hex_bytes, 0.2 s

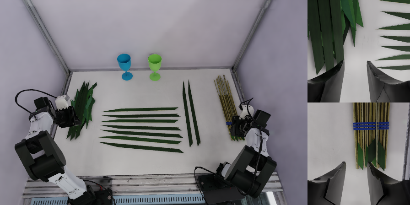R 424 908 420, -1 78 63, 100 1 0, 35. L -416 888 452, 27 81 51, 94 -33 2, 36. Camera 985, -1 84 55, 100 1 0

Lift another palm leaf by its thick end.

7A66247E87EB88E83C983743A787DE7AC7F37919AA
